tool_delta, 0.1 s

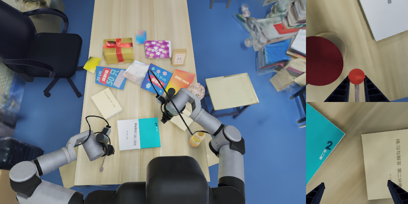R 89 1126 410, -15 98 15, 69 0 72, 89. L -265 1150 209, 4 99 13, 97 -1 -25, 21. Camera 1275, -1 92 40, 100 1 0

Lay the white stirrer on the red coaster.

R500500500500500500499 L510470496501503498479
